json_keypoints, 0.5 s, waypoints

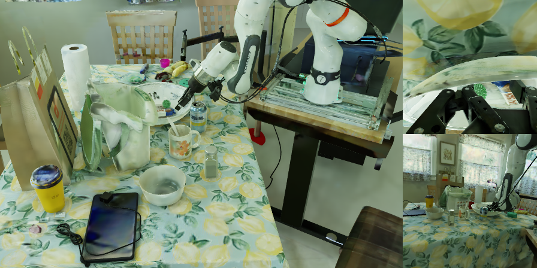R 349 -516 41, 20 -56 -81, 94 33 0, 54. Camera 1551 262 830, -73 -41 -55, -49 87 1
{"arm": {"points": [325.5, -449.1, 137.6, 314.1, -528.3, 40.8, 383.9, -503.9, 40.9]}}

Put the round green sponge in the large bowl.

{"arm": {"points": [325.7, -447.9, 138.4, 314.4, -526.6, 41.3, 384.0, -501.9, 41.3]}}
